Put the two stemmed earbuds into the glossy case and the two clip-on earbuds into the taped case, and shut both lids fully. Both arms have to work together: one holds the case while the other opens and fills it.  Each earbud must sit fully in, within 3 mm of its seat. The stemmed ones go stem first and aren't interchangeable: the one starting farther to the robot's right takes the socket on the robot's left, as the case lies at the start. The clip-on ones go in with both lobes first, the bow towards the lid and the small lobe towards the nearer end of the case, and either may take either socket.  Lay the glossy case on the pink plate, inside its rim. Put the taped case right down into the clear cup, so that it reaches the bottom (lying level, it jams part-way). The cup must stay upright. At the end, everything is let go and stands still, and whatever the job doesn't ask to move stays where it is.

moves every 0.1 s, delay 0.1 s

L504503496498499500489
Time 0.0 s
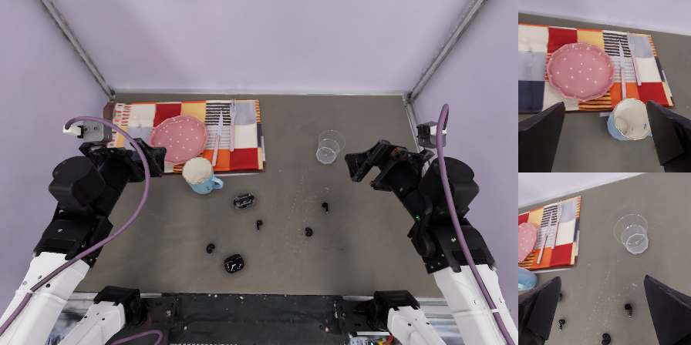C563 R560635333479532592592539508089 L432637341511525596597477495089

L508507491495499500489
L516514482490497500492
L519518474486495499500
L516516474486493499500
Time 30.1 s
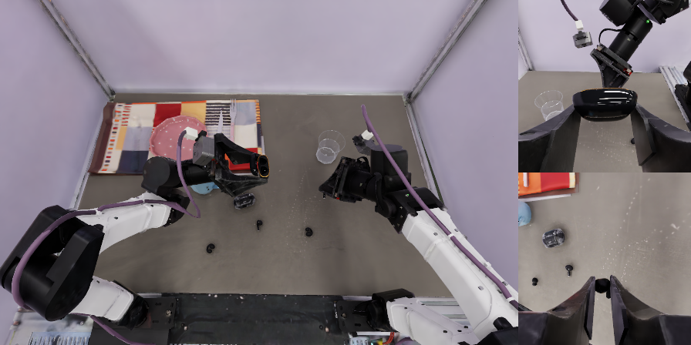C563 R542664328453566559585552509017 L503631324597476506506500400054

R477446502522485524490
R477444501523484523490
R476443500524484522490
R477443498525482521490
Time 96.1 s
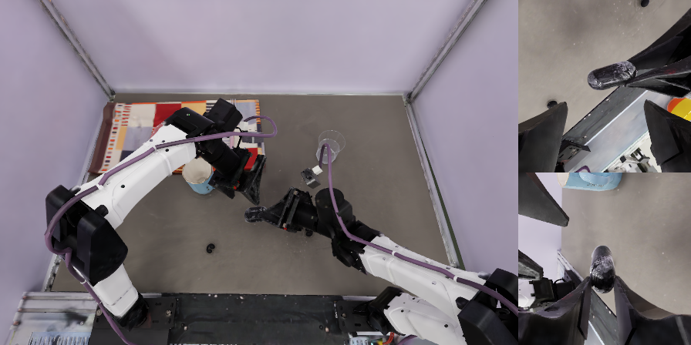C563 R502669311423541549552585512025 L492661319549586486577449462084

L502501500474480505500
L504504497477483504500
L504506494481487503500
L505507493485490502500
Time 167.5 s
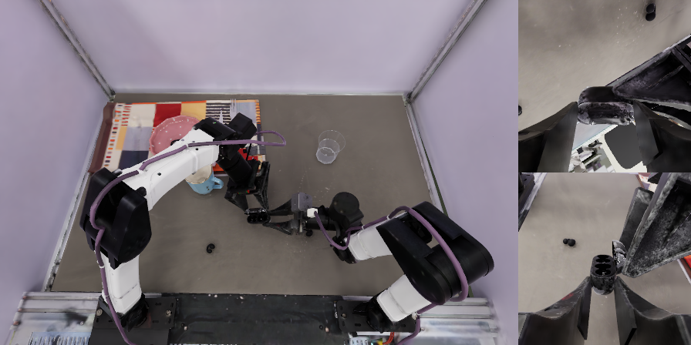C563 R502673308400503506506491599025 L499673316546585474586450489061

R499501503 L500500501501500500522
R499501503 L500500501501500500522
R499501503 L500499501501500500520
R500503500
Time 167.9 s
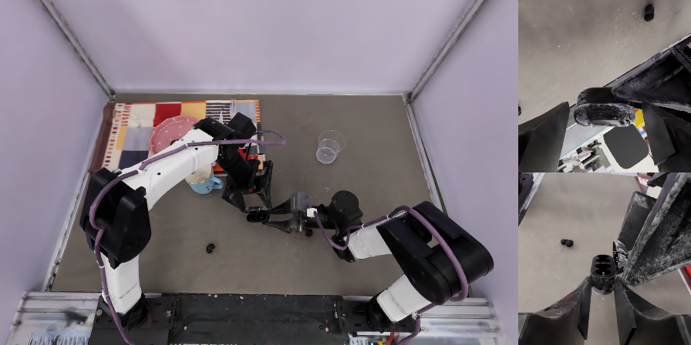C563 R502672309400503505505488599025 L499672316547584474585449489080

R501502500
R501502500
R501502500
R501502500 L496496502
R501502500 L493491503
R501502500 L490485505
R501502500 L488480505
L487476507
L486477506
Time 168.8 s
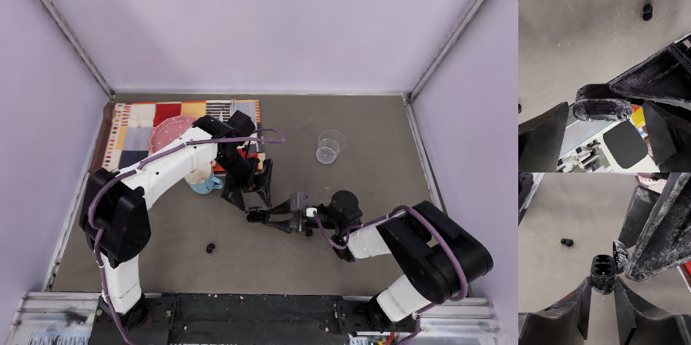C563 R502672309400503505505489599025 L498670317547584475585449489081

L487480504
L488483501
L489483501
L490483502
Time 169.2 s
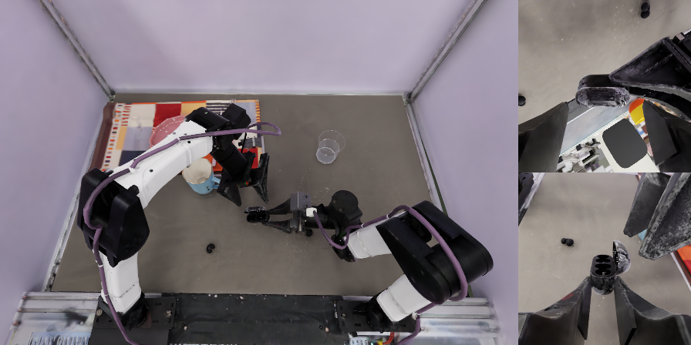C563 R502673309400504505505489599025 L496667319547584475585449490081

L490482503
L490482503
L491486502
L492489500
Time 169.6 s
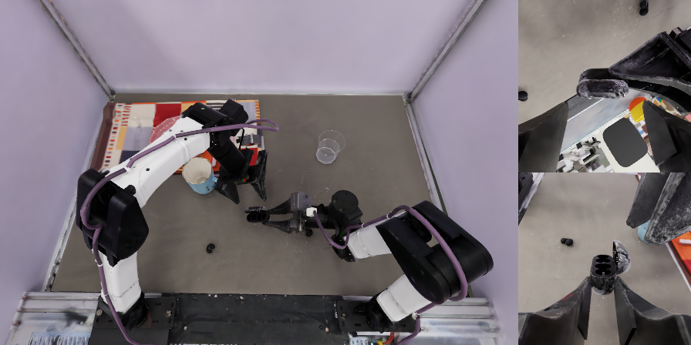C563 R502673309400504506505489599025 L495665319547584475585449490081

L494490500
L495490501
L495490501
L495490501
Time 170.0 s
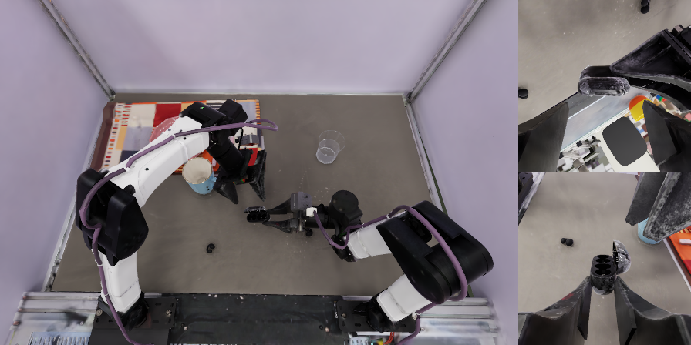C563 R502673309400504506505489599025 L494664319547585474586449490081

L495492501
L496494501
L498497500
hold
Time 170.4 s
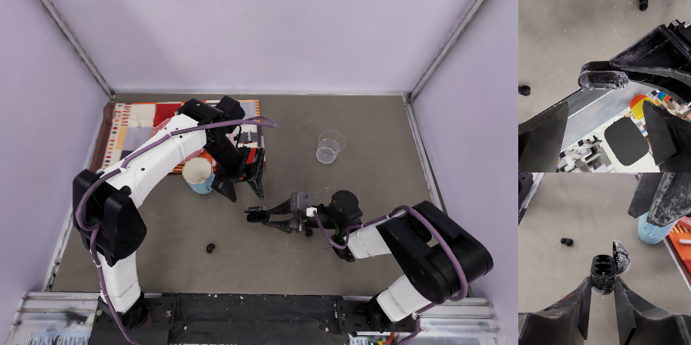C563 R502673309400504506505489599025 L493662320547585475585449488081

hold
hold
hold
L498501498500497501461
L495502497499495503461
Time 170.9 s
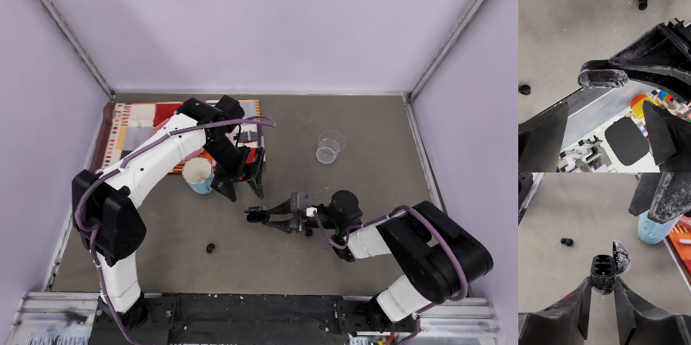C563 R502673309400504506505489599025 L493662319547585475585449488081

L489503491498489506471
L483505487496483509500
L478508485494477512500
L478509488495474512500
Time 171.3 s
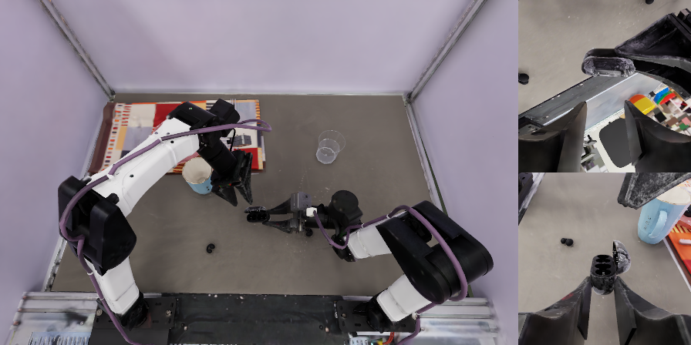C563 R502673309400504506505489599025 L489661315545586477588453495042

L478513490495472513500
L478516489495471514500
L478520490495471514500
L478522490495471514500
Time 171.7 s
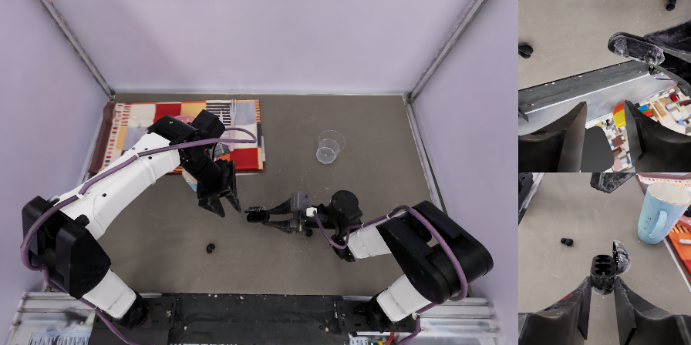C563 R502673309400504506505489599025 L482661309539590483592464517042

L478526491495470514500
L477528491495470515500
L477532491495470515500
L477534491495470515500
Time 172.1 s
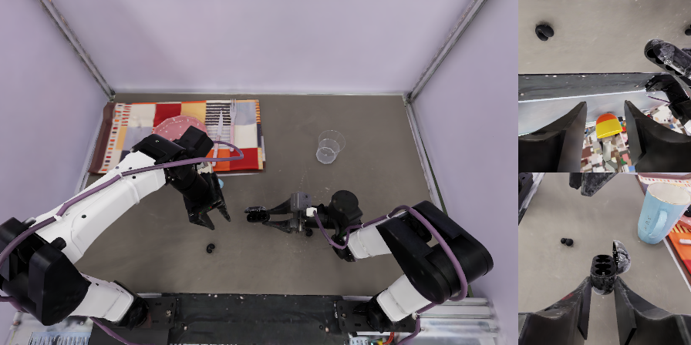C563 R502673309400504506505489599025 L475665304532594487589475538042

L477536491495470514500
L478535492496472513500
L483530496497477511500
L486527498498480510500
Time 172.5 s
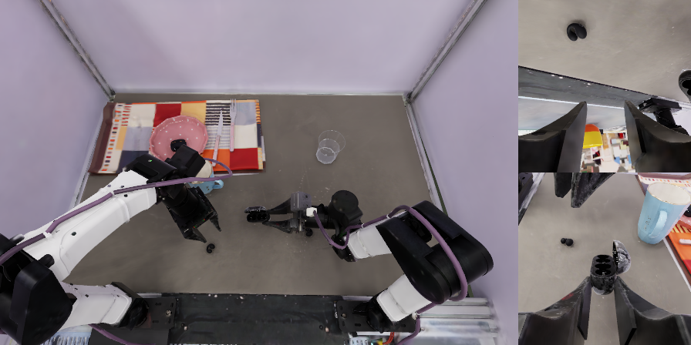C563 R502673309400504506505489599025 L468673298522597489578489561042

L488524499498483509500
L488524498498485508500
L489522498498487507500
L490520499498488506500
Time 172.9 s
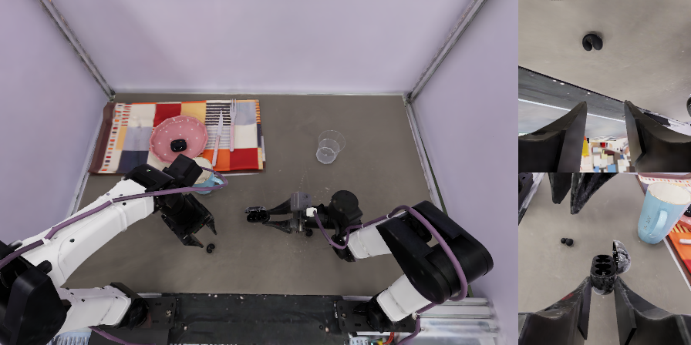C563 R502673309400504506505489599025 L465678297518598490570494571042

L492518499498490506500
L492517498498491506500
L491517497498491506500
L491518496498491506500
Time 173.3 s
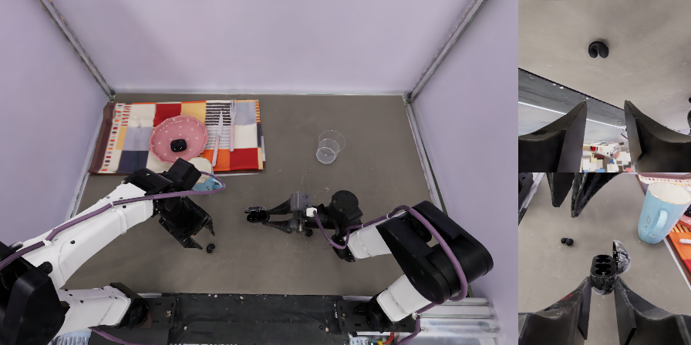C563 R502673309400504506505489599025 L464680296516598491566497575042

L492516497498493505500
L494513499499494504500
L495511500499495504500
L495511499499496504500
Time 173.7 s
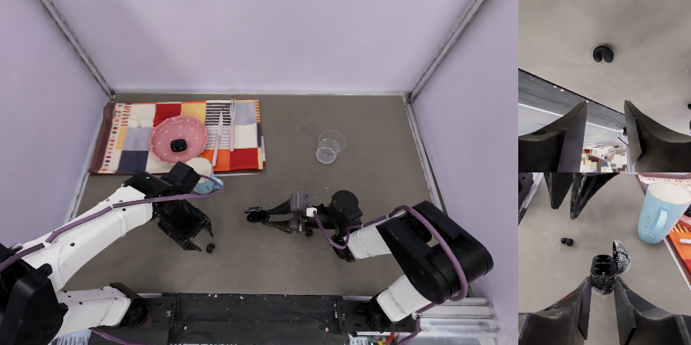C563 R502673309400504506505489599025 L463681296514599491563498578042

L495511499498496504500
L495512498498497504500
L496510498498497503500
L497508499498498502500
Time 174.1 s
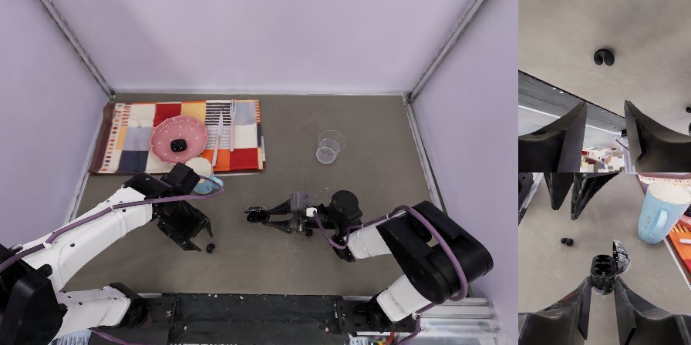C563 R502673309400504506505489599025 L462683296513599492561499579042

L498505500
L499504500
L499502500
hold
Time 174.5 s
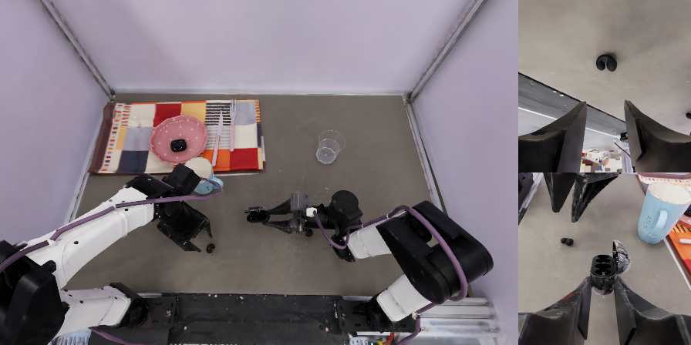C563 R502673309400504506505489599025 L462684296512599491560500580042

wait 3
L500505500500500500500
L500510500500499500500
L500519501500497500500
L499524502500496500500
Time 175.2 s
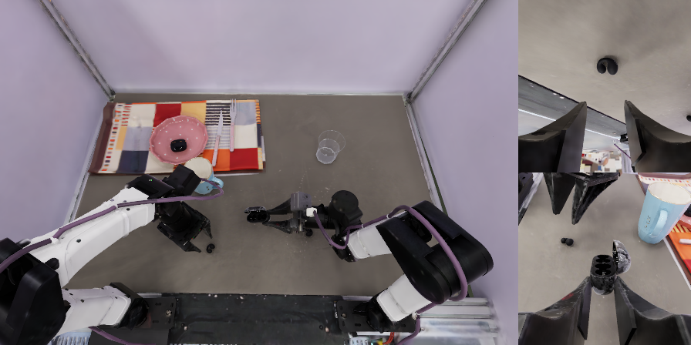C563 R502673309400504506505489599025 L461686295511599490560501580042

L500524504501495500500
L501516505502496499500
L503513506503497499500
L503511506503498499500
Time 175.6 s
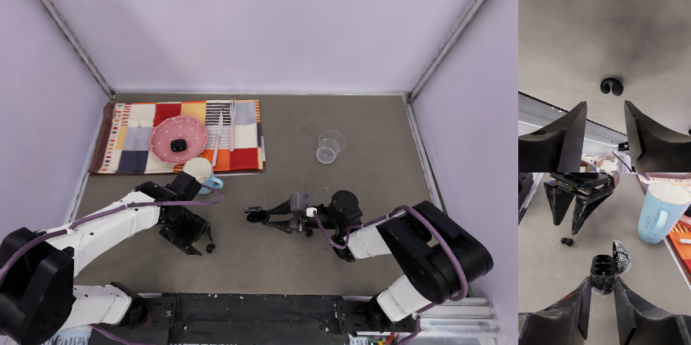C563 R502673309400504506505489599025 L461693295511599489557502582042

L502512505
L501511503
L501510504
L501506503
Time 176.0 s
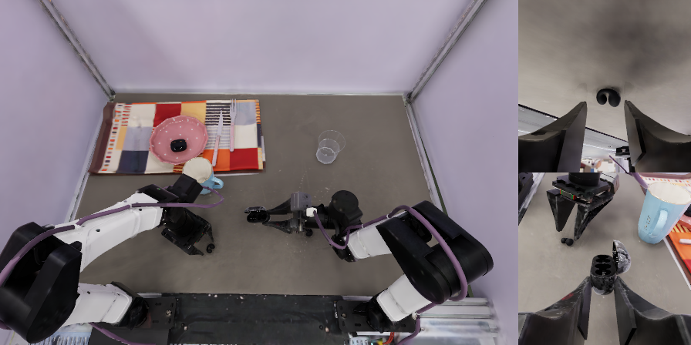C563 R502673309400504506505489599025 L461696296511599491556501583042

L501507503
L501507502
L500506501
L500504501
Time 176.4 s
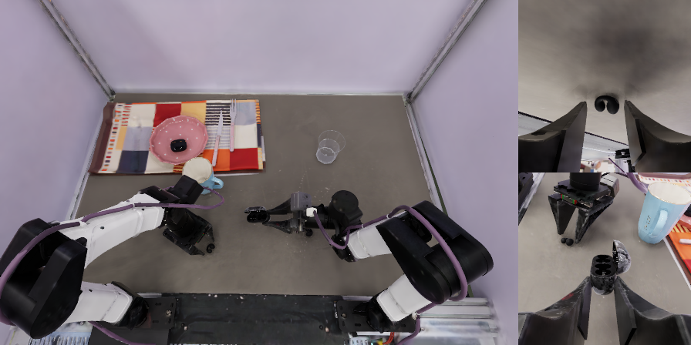C563 R502673309400504506505489599025 L461698296512599491556501583042

L501502502
L500501501
hold
hold
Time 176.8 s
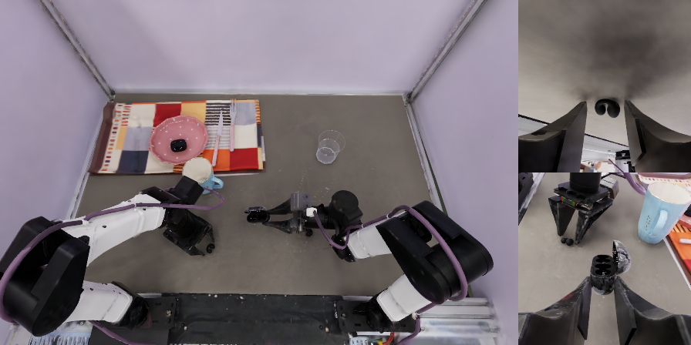C563 R502673309400504506505489599025 L461699296512599491556501583042

hold
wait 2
R500492503500502501490 L501500500
R500485506500504502490 L501501500
R501471512500508503490 L502503500
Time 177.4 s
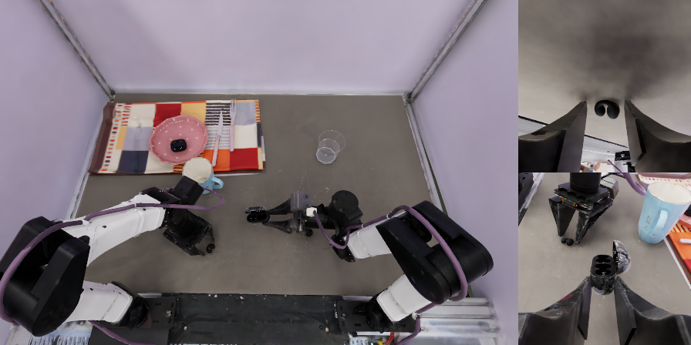C563 R502673309400504506505490599025 L461699296511599491555501583042

R501458517500511504490 L502504499
R501453520500513505490 L502505498
R501452523499515505490 L502505498
R500454527497516505490 L503504498
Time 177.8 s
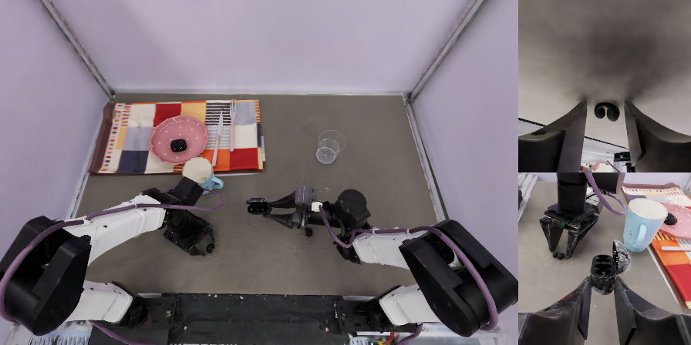C563 R503664312401500513513489598025 L461700296512599491555501584042

R499456527497516505490 L502505498
R500454529498518506490 L502505499
R500454530497519506490 L502505499
R499461525498516505490 L502505498
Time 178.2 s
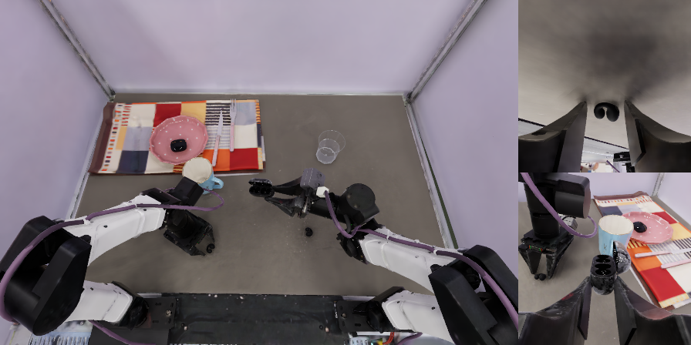C563 R505651320405496531531492595025 L461700296512599492555501584042

R499459527498518506490 L501505498499500500468
R499460529499520507490 L501505498499500500468
R500460531499522508490 L500504497499500501477
R501458533500523509490 L499504496499500501485
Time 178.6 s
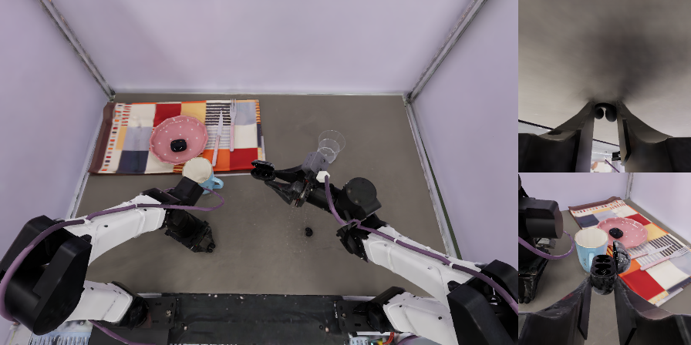C563 R505645326411494545545496589025 L462700297513599492554499584025

R502462528501520508490 L499498496499500501485
R502466522502516507490 L499492496499500501485
R501472514502510506490 L499477497500501501490
R499477508503506505490 L499462498501501501490
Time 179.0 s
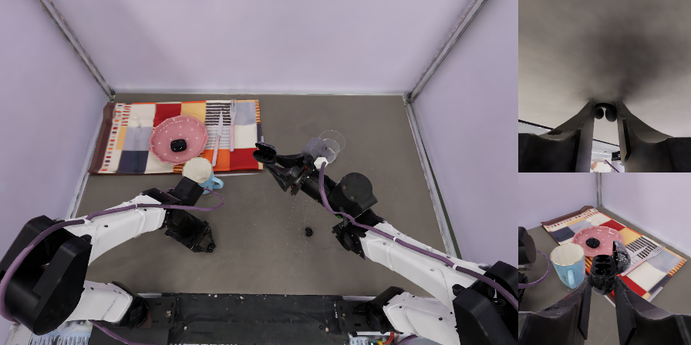C563 R506639334421491561561500579025 L462700297513599492554500584025

R497478504503503504490 L500462499
R496478502504501503490 L503461504508503501490
R495478500504500503490 L502468502512505502490
R494478500505500503490 L501472502518507504490
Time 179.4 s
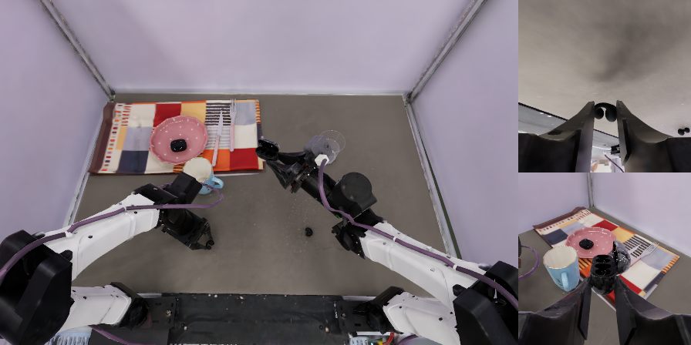C563 R507639336425491566566501575025 L462693297512599495554497584025

R495480499504500503490 L501472507523508503490
R497486499503500502490 L500476509526508504490
R500491499 L499480509526508505490
R501494499 L500481512527508505490
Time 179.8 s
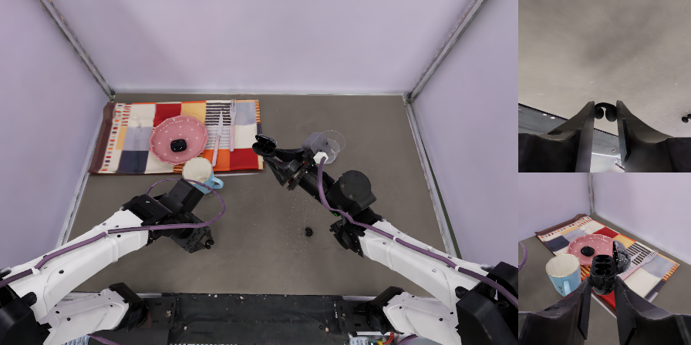C563 R505634336425488565566501575025 L463686297510598515563483576025

R501497499 L502478517529508504490
L503475519530508503490
L504472521531508503490
L505470522532508504490
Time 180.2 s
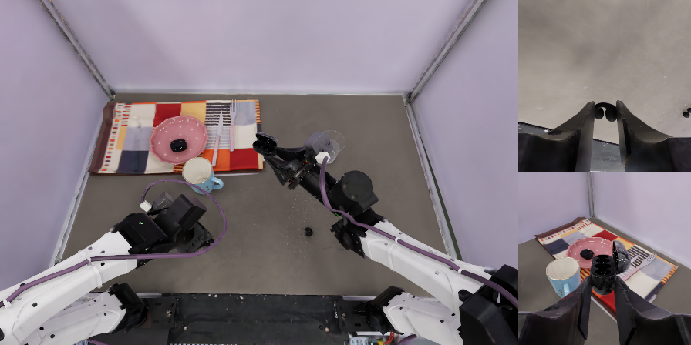C563 R505633336426486565566500575025 L463682298508593537570468564025

L506468523532509504490
L506466523532509504490
L506463524532508504490
L508459525533508504490
